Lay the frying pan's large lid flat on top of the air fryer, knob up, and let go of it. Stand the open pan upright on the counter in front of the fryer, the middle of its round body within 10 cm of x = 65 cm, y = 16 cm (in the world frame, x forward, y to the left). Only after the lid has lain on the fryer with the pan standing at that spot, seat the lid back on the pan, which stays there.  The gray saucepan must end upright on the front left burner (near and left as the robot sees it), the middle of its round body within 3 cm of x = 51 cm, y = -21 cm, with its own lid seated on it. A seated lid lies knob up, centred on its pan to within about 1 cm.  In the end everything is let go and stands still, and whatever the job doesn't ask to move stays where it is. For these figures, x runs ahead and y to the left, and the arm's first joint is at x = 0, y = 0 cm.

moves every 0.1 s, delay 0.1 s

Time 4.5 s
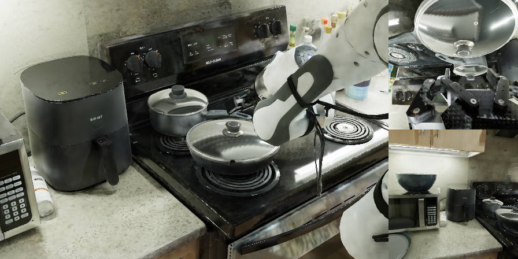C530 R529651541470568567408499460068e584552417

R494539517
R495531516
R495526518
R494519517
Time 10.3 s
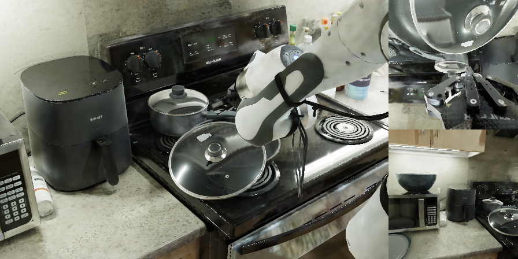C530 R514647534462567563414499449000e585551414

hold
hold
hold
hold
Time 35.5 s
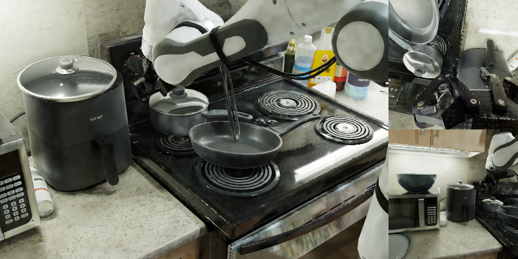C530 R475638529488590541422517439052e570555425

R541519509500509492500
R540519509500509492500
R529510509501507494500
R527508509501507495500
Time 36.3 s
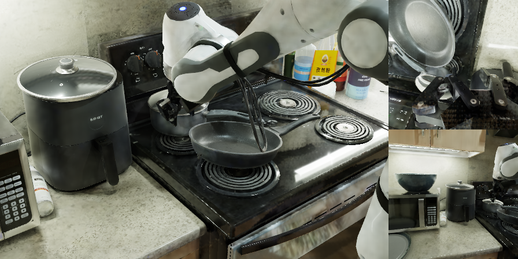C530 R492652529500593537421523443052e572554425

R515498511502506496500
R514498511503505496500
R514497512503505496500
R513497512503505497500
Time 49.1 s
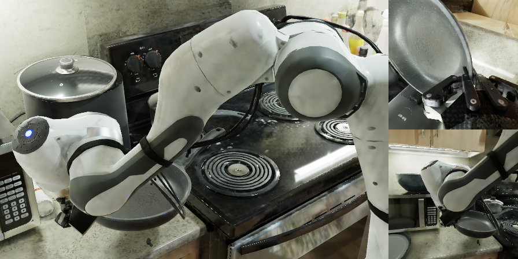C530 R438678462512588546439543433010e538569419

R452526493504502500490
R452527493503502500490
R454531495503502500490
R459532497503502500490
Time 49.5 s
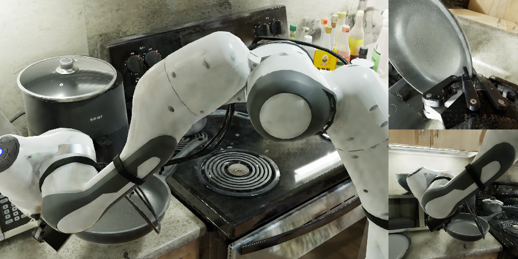C530 R426684458512588547440544433010e528578419

R469528500503503500490
R478528502503503500490
R485526504503503500490
R489524505503503500490
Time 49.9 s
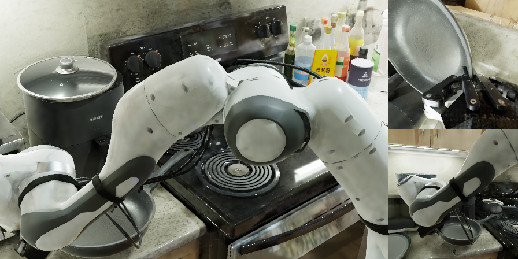C530 R419691456512588547440544433010e522587419

R492522505503503500490
R494518505503502500490
R496516505503502501490
R497515505503502501490
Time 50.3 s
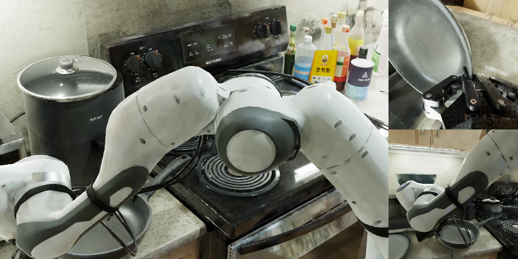C530 R417696456513588546440544433010e519590419

R497515506504502501490
R497515506504502501490
R497516506503502501490
R497513506503502501490
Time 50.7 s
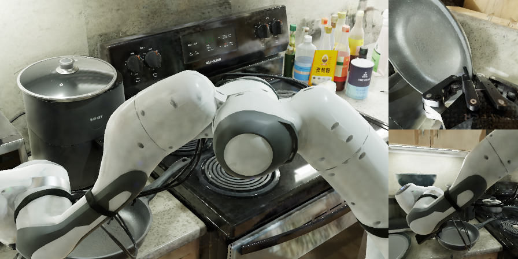C530 R417698456514588546440545434010e518592419

R497510506503501502490
R497508506503501502490
R497507506503501502490
R497506506503501502490
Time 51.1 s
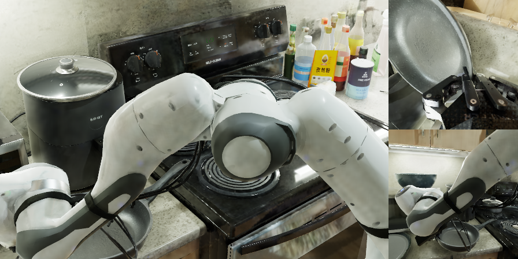C530 R417699456514588546440545434010e518593419

R497506506503501502490
R497506505503501502490
R497506504
R498504502
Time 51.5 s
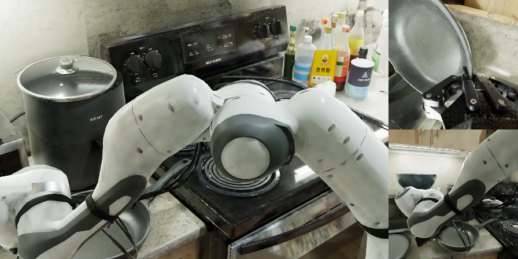C530 R417700457513586548439546435010e517593419

R499501501
R499499501
R500498501
hold
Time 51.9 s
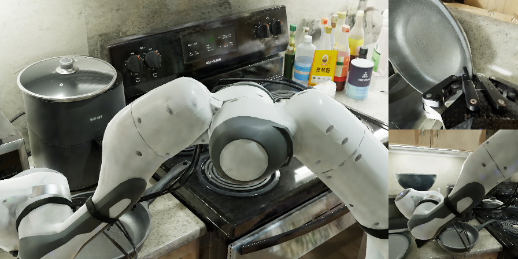C530 R416701458513586549438546436010e517594419

hold
hold
hold
R501500499499500499529
R501500499499500499529
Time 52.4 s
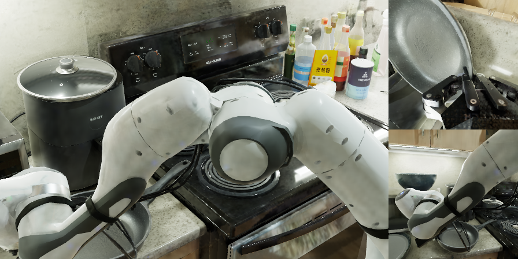C530 R416701458513586549438546436011e517594419

R501500499499500499529
R503504497498500499519
R504507495498500499509
R504508495
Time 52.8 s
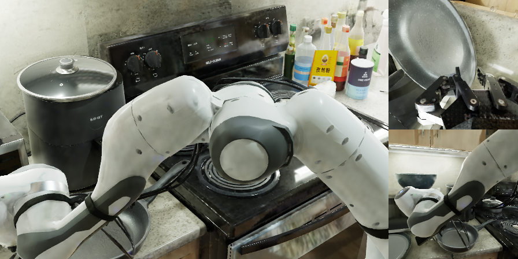C530 R416699459513586550438546436040e517594419

R504508495
R503507496
R501505496
R500504497
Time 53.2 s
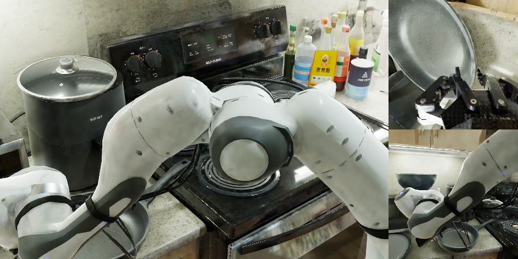C530 R417700458514586550439547436040e517594419

R499502497
R498502498
R496491493
R495480488
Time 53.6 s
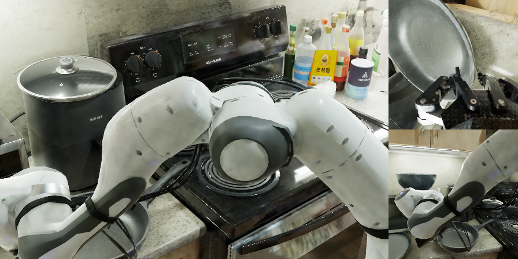C530 R417701458514586549439546436040e517593419

R495468484499499502500
R498458483
R508454491499498505500
R518454500498496507500
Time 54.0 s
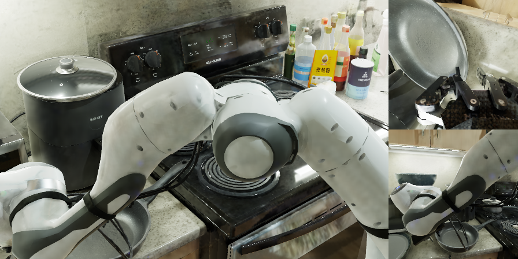C530 R414695453511587548438544435040e519591418

R528459509497494510500
R535464516496492512500
R541467520495492514522
R544468521496491514522
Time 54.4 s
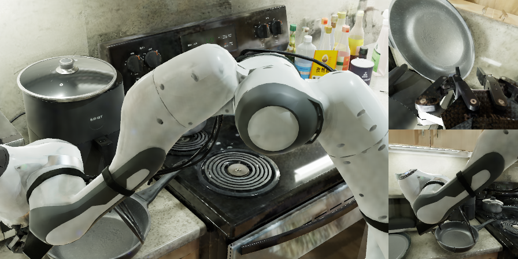C530 R418683456498589545437534430042e530577419

R545467520496491514519
R544466518497490514509
R543466516498490515500
R542466516498490515500
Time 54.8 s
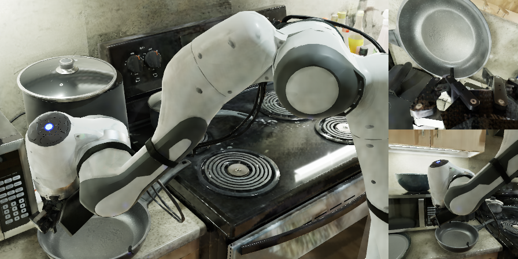C530 R426676461484590540439522424061e543566421

R542467516498490515500
R541467516498490515500
R532475511498493511500
R523483505499495506500
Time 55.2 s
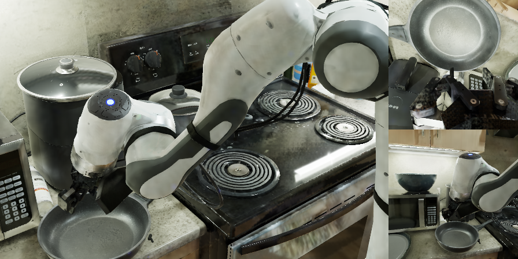C530 R436667467466587535443510418061e557558420

R513490499500497503500
R506494496
R502495497
R501495498
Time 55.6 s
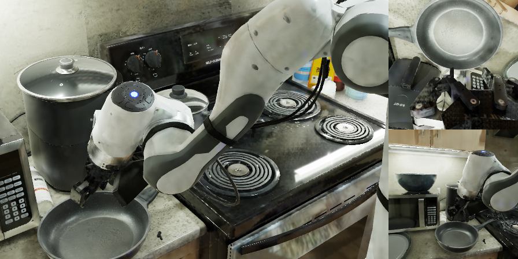C530 R439665467464587534445509417061e562556419

R501495500
R501496500
R501498501
hold
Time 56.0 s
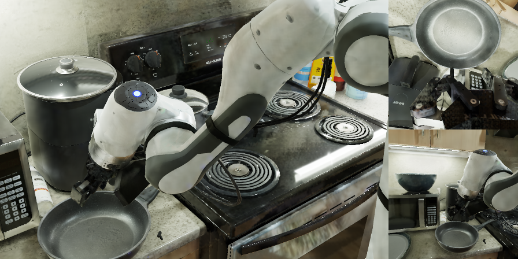C530 R439664467463587534445509417061e562556419

hold
hold
hold
hold
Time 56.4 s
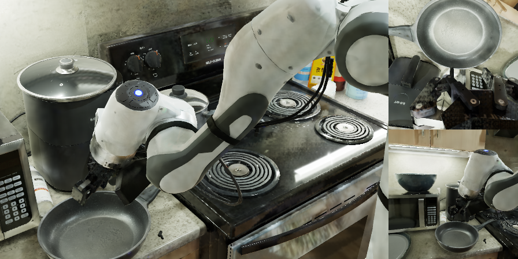C530 R440664467463586534445509417061e563556419

hold
R499488508500500501518
R499476516500501503518
R500465524500501504515
R499458528501501505505
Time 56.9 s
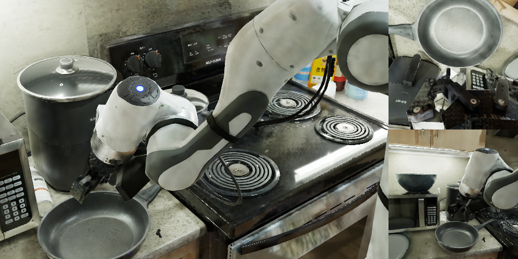C530 R440661469462586533445508417077e564555419

R499456528501501505500
R499457527501501504500
R498459527501501504500
R498460528501501504500
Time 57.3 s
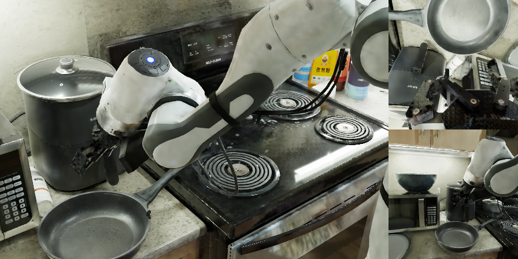C530 R440647478456583534444505417079e569554418

R498462530501502503500
R497463532501502503500
R496464534501502503500
R495466535501502503500
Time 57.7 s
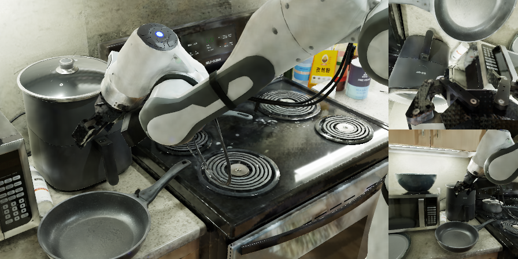C530 R439636487452580536443503418079e571553417

R494468537501502503500
R492471538501502502500
R490474540501502502500
R487477541501502502500
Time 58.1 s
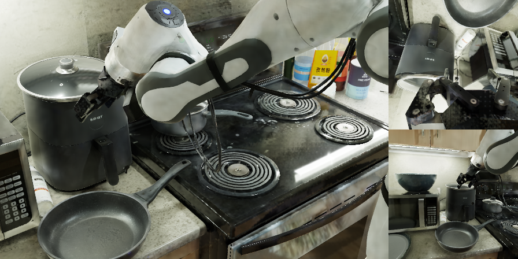C530 R439625498448576539441501419079e571553419

R483482544501503502500
R480485546501503502500
R478489547502503502500
R476491548502503503500
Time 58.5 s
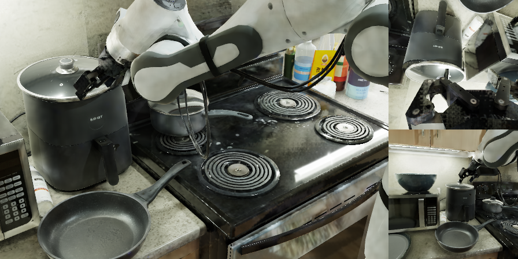C530 R437619510446573542439501421079e568555422

R474494549502502503500
R473495550502502504500
R471497551503502504500
R470499552503503504500
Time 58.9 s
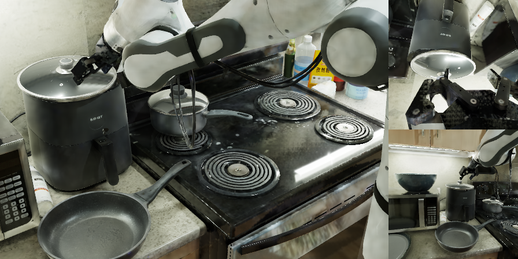C530 R433616522445570545437500423079e562558427

R470501549503503503500
R471502544503502503500
R473502537503501503500
R477502526
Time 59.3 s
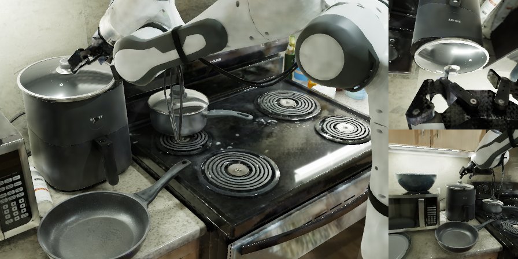C530 R429616535444567548434500424079e556562433

R480502522
R482502519501501501500
R483502517
R484503516
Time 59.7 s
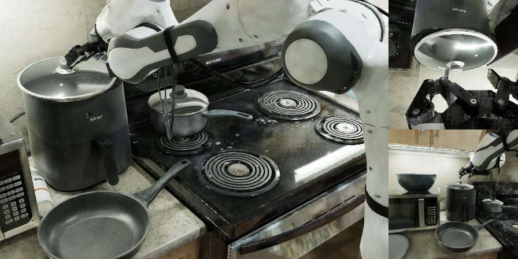C530 R426615540443566550434500425079e553565437

R485504514501501501500
R486504514
R487504513
R487504513
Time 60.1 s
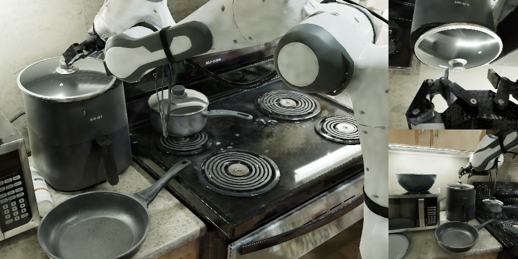C530 R424615543443565551433500426079e551567439

R488504510
R489504507
R490504504
R491504502
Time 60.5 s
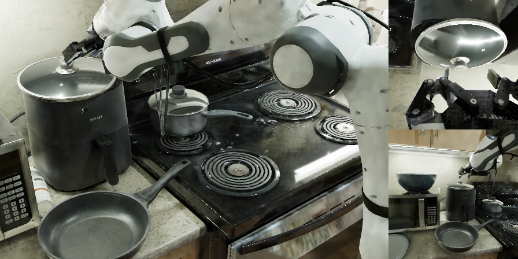C530 R423615545443564551433499426079e549568440

R492505501
R494504500
R496503498
R499501498
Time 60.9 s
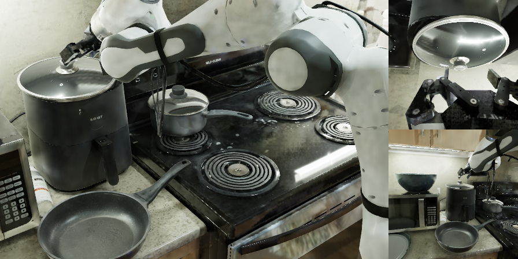C530 R421616546443564551433500425079e548570441

R501499498
R503499499
R503499500
R503500499
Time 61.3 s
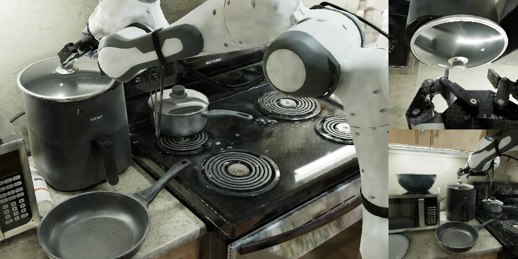C530 R421616546443565551433500425079e547570441

R502500499
R502500498
R502500498
R502500498
R502500498
R496502508500500500489
R489504519500500500489
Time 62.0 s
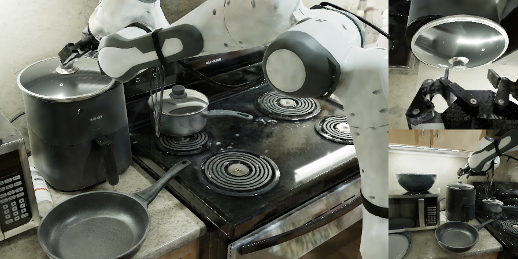C530 R421616546443565551433500426077e547571442

R482507528500500500492
R477509534
R478509531
R478511529
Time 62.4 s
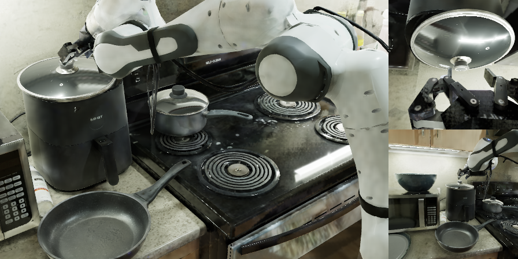C530 R418618551444566550433500426068e544574444

R480511525
R481511523
R483509521
R487507518
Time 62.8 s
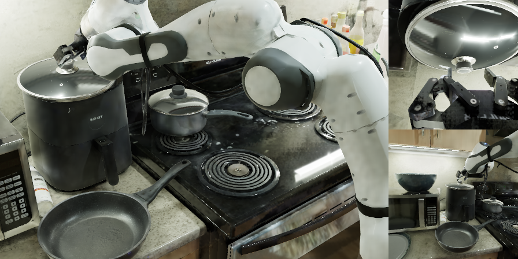C530 R414621555444566551433501426068e540580448

R489506516
R490506515
R490507514
R490507514
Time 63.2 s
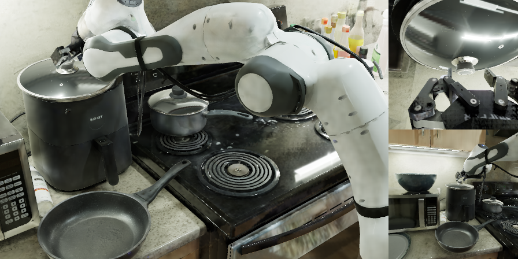C530 R412623557444566551433501426068e537584450

R491507514
R493506512
R495504511
R496503509
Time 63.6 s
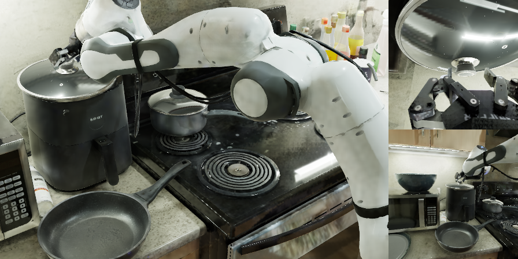C530 R410624558444566551433501426068e536586451

R497502508
R498502508
R498502508
R498502507
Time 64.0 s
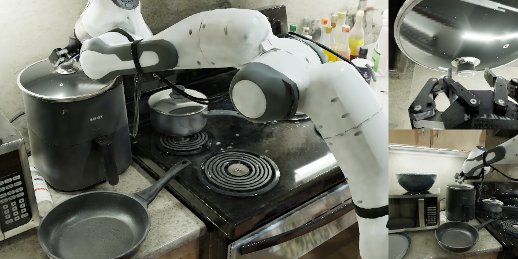C530 R410624559444565551433501426068e536587452

R498502505
R498501502
hold
hold
